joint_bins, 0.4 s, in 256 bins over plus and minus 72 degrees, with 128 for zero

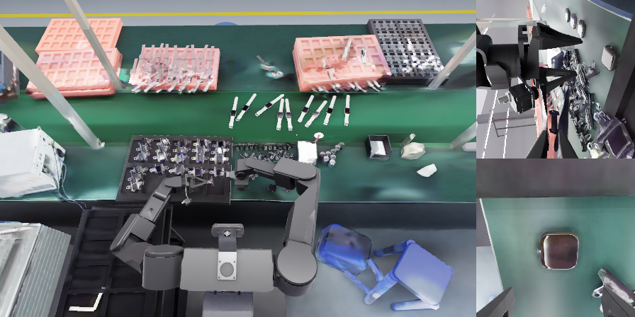R joints -74 16 104 -73 -69 25 66, 456 -32 76, 1 0 -100, 100 -2 1, 62. L joints 21 -39 -33 85 -55 -1 58, 422 150 142, 18 -97 -18, -3 17 -98, 8. Camera -86 -47 1352, 47 3 -88, 2 -100 -2

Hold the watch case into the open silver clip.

130 128 128 130 130 127 126 163 128 128 128 128 128 128 128 0
